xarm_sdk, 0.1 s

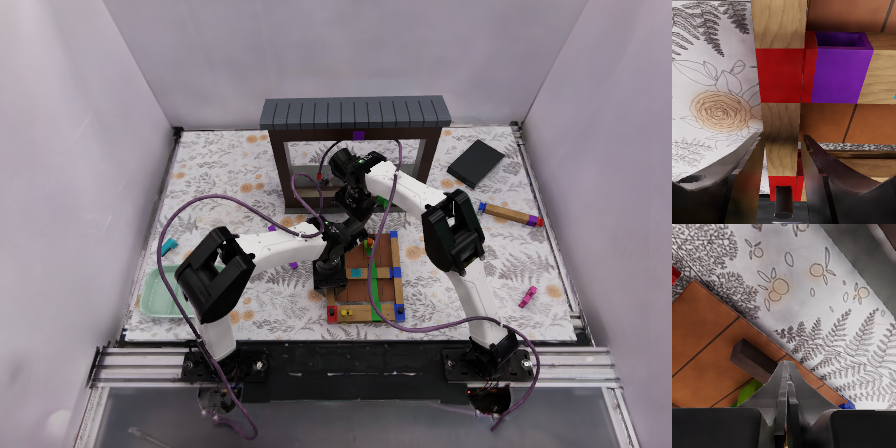R 366 -18 43, 13 16 -98, 72 -69 -2, 0. L 180 59 29, 9 1 -100, 5 -100 0, 26. Camera -179 23 949, 51 2 -86, 0 -100 -2
right.set_servo_cartesian([365.8, -18.0, 42.9, -179.1, -11.8, 46.2])
right.set_gripper_position(0)
left.set_servo_cartesian([179.7, 58.8, 28.6, -179.9, -5.5, 2.6])
left.set_gripper_position(241)

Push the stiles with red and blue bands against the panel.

right.set_servo_cartesian([365.8, -17.9, 42.9, -179.2, -11.9, 46.2])
left.set_servo_cartesian([180.7, 59.0, 23.4, -179.5, -5.0, 2.5])
left.set_gripper_position(235)
